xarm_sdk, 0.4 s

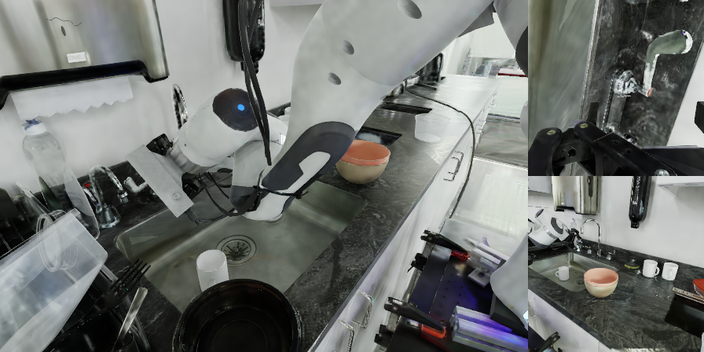R 701 295 251, 80 -3 -61, 60 18 78, 86. Camera 152 579 570, 57 -66 -49, -76 -64 -3
arm.set_servo_cartesian([701.3, 294.9, 250.8, 127.8, 9.2, 94.9])
arm.set_gripper_position(841)

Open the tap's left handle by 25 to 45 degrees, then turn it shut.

arm.set_servo_cartesian([704.3, 306.8, 262.3, 125.6, 7.7, 95.0])
arm.set_gripper_position(850)
